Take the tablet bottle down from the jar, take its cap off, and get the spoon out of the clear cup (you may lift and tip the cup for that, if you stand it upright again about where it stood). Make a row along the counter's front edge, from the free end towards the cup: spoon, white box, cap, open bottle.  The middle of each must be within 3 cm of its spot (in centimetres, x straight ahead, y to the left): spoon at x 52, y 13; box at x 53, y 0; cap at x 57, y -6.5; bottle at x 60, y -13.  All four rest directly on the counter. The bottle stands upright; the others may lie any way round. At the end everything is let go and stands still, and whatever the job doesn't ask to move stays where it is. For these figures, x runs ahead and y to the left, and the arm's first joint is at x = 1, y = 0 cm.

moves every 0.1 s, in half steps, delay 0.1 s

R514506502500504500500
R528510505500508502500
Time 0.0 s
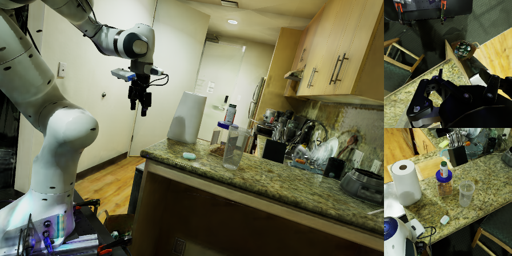C510 R447546493509599513433496574089e389470379

R555520509497516504500
R581528516497522504500
R586528519497524504500
R594528522495526503500
R595524526495526503500
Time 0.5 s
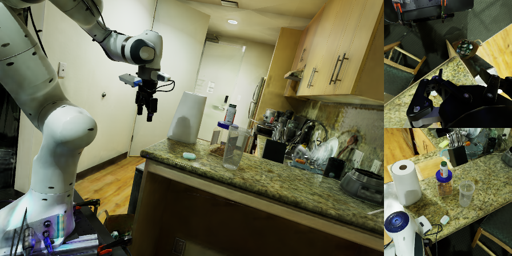C510 R458551494507599511440496580089e392467386

R601524529495528503500
R603526530495530503500
R604526530495530503500
R606528530493530505500
R606528530493530505500
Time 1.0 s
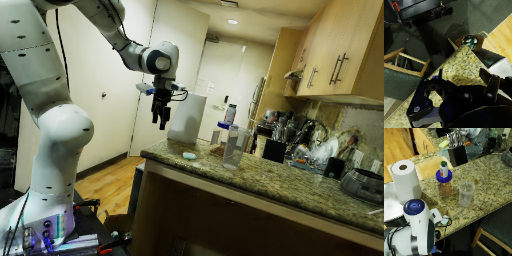C510 R474557496506600507454496589089e402463398

R608528531495530505500
R608530533495530503500
R608530531495530503500
R608530531495530503500
R606528530495528503500
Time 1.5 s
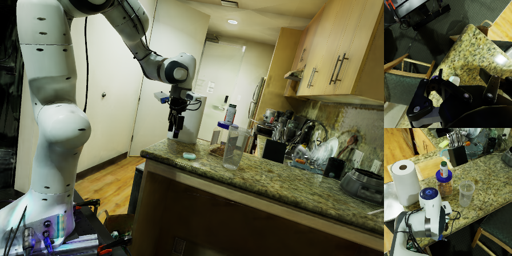C510 R491563499503600504469497595089e415461410

R581520526495522503500
R575518525496520501500
R565514521496518501500
R562510519496518501500
R558508514496516501500
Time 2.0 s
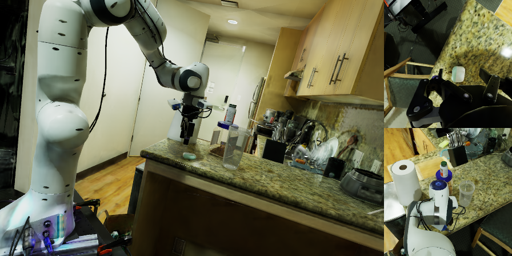C510 R503568503501600502480498598089e426463418

R551508511496514501500
R543504509496512501500
R535502506496512501500
R532500505496510499500
R528500503496510499500
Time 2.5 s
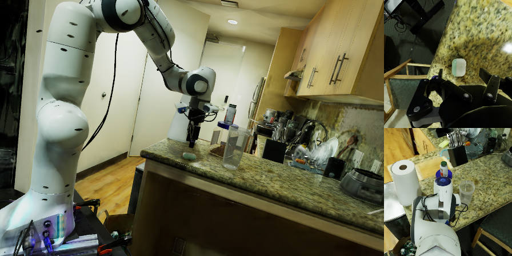C510 R509570504500600502485498599089e431464422

R528500503496510501500
R528500503496510501500
R524498500496508501500
R518496499494506501500
R512494498494506501500
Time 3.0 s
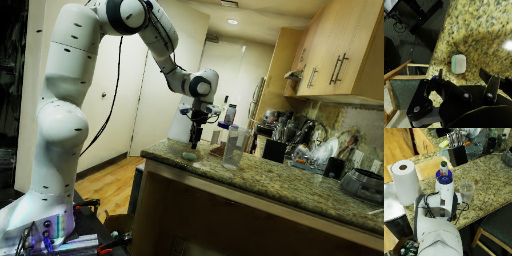C510 R512571505500600502488498599089e433465423

R511492498496504499500
R509492497496504499500
R509494497
R507494497
R506496499
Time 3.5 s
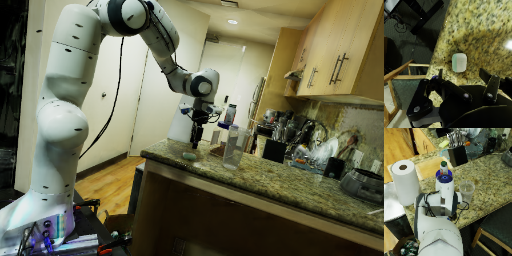C510 R513570505500600500489500599089e434465424

hold
hold
hold
hold
hold
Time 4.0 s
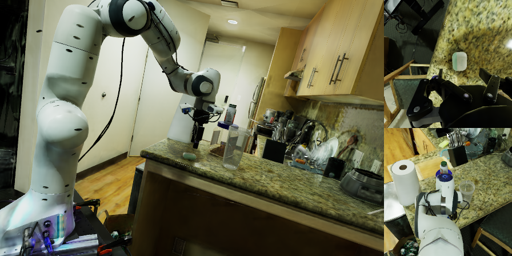C510 R514571505500600500490500600089e435466424

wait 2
R496506499
R496514501
R493532503500496500500
R491544505500494500500
R491544505500494498500
R491544507502492498500
R491540507505492497500
R491534507505492497500
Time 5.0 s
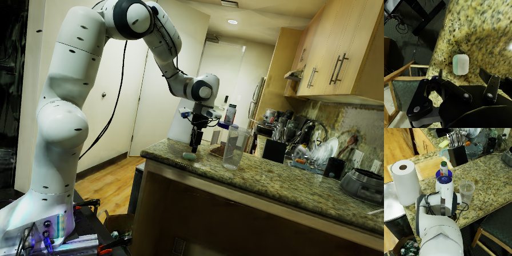C510 R513577505499600498489502599089e437467426

R493530505505492497500
R493528503503492496500
R493522503505492497500
R493522505505492497500
R491522505505492497500
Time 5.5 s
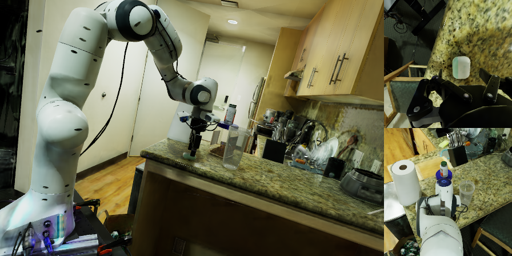C510 R513581505499600498488502599089e438467427

R491520505505490497500
R493516503505492497500
R493512503505492497500
R495510503503492496500
R495508503503492496500
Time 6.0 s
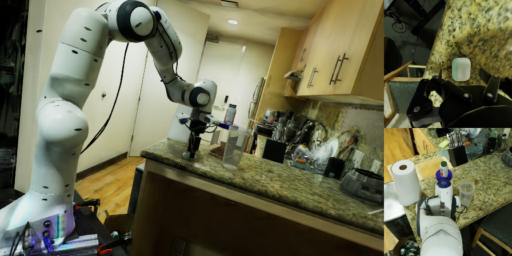C510 R512582506499600498487502599089e439468427

R495508503504492499500
R494506501504494499500
R494504499502496498460
R496500499502498500460
R496496499502500500460
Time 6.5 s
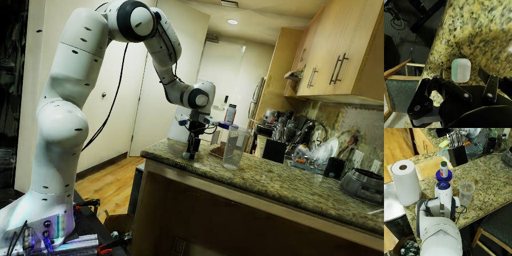C510 R512584506500600499484501599075e438468427

R498494498500502500460
R498494498500502500460
R498494498500502500460
R496496497500502500460
R496496497500502502460
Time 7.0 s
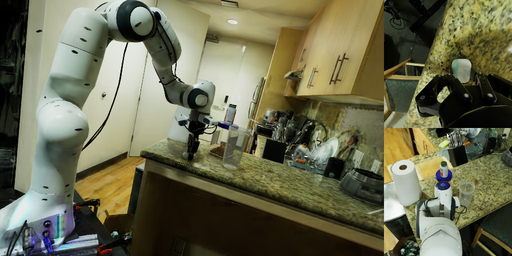C510 R512584506501600500484501599045e438468427

R496498497500502502460
hold
hold
hold
hold
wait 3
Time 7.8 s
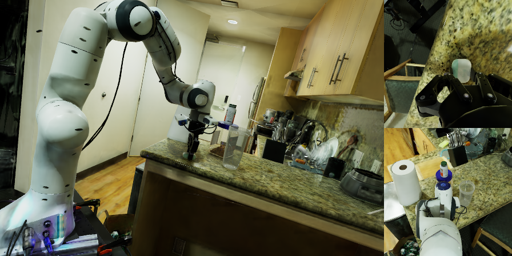C510 R511583506500600500484500599045e438467427

hold
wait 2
R500486500
R500476498
R494460489500508498490
R487448480500514498490
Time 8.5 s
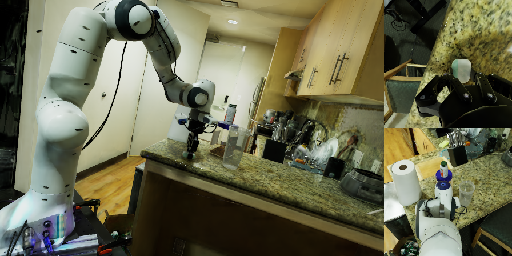C510 R511581505500600499485501599045e436467426

R481464468500520498490
R478484464500524498490
R479502466500520500490
R484518475500516500490
R491524484500510498490
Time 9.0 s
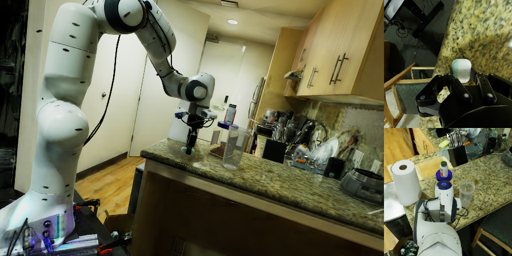C510 R508577500499600499495501600045e432465422

R497526493502508498490
R500526498503506496490
R504524501503506496490
R506524503503506496490
R508526503503504496490
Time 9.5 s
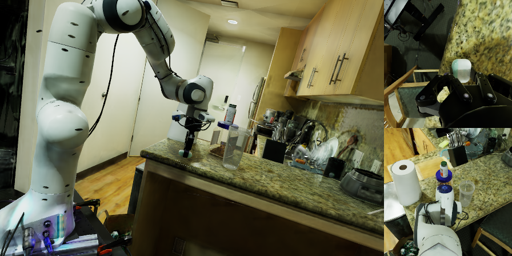C510 R506580498498600498497502600045e431464422

R509522506503504496490
R509518508503502496490
R510514510503502496490
R510512510503502496490
R510512510503502496490
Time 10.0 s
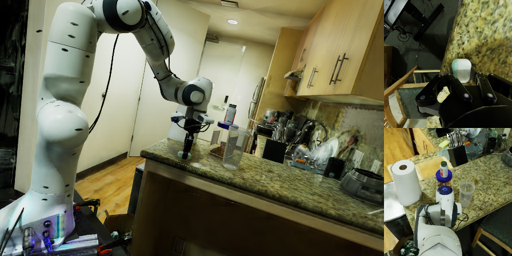C510 R506581498498600498498502600045e432464422

R510512510503502496490
R509512508
R507510505
R506508503
R504504503
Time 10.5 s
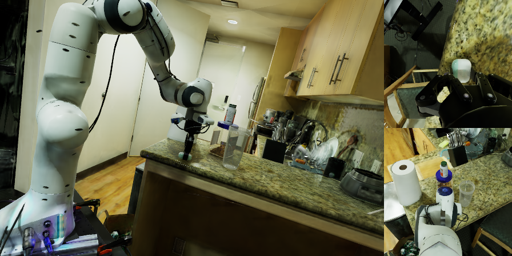C510 R507583499500600500499500600045e432465422

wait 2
R502496500
R502496500
R502496500
R502496500
R502496500
R502496498
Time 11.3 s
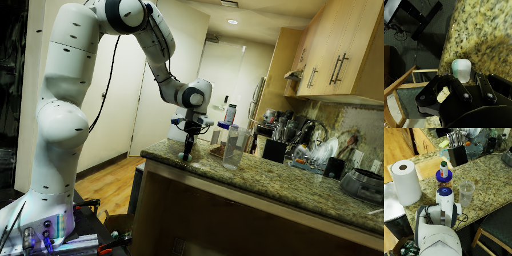C510 R507583499500600500499500600045e433465422

R502496498
hold
hold
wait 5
R496500497500500500524
R498500498500500500524
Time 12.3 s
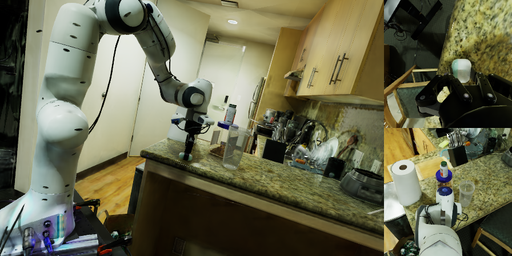C510 R507583499500600500499500600045e433465422

R498500498500500500524
R498500498500500500515
R498500498500500500506
hold
hold
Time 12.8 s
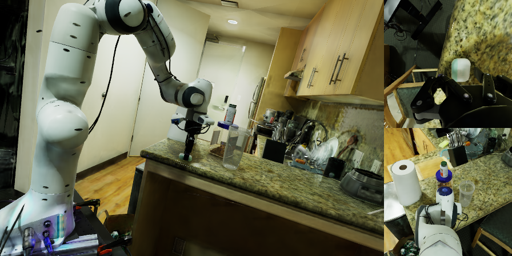C510 R507583499500600500499500600068e432465422

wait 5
R502486498501500494520
R506474501500500490520
R518456503500500476517
R527442507502502466507
R536446512504502454500
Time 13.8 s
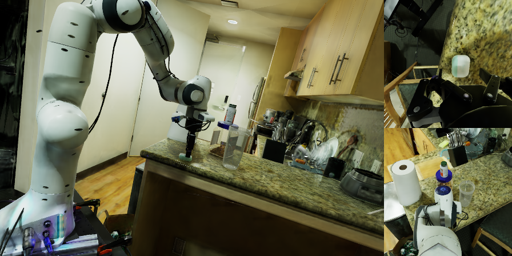C510 R510578499509600498499502600089e430464421

R540456515504500450500
R540468517505500448500
R539476519505498448500
R541480521507498448500
R541480521507498448500
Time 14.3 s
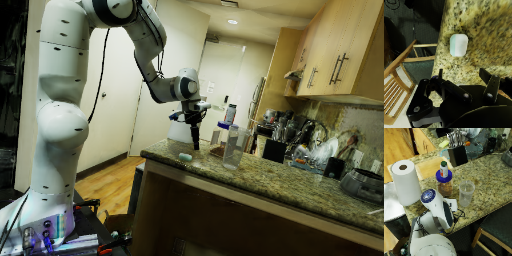C510 R520569501542591497500503600089e425463418

R543478521507498448500
R543478521506498450500
R543478523506498450500
R542480525508496453500
R544484528506496452500
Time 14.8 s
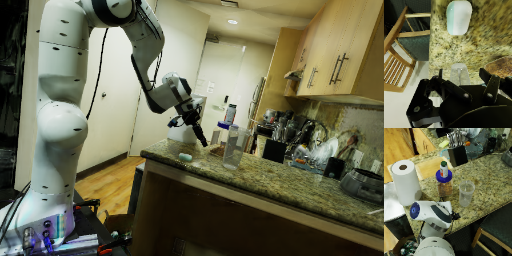C510 R530562503572569498500502600089e425463418

R544490526506496454500
R531502523503498470500
R531510523504498478500
R532514524501498482500
R536514524501498484500
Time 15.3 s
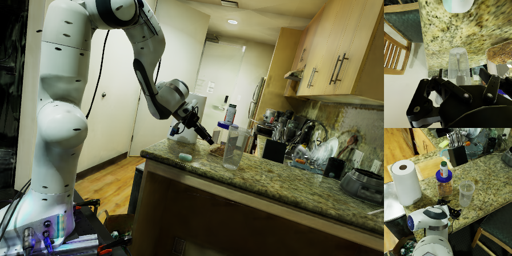C510 R537559503587550500500500600089e427463420

R532520526500498486500
R524522526501498492500
R520524526501498494500
R520526526
R520526524500498498500
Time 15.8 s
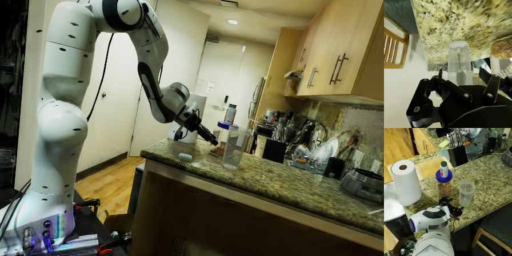C510 R541558504591542500500500600089e430464422

R520528524500498498500
R517528521
R513528520
R509528520
R505526519
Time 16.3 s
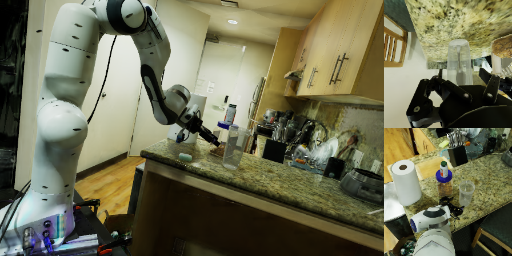C510 R544559504592539500500500600089e432465424

R505524517
R503524517
R503524517
R503522517
R502518514
R500510512
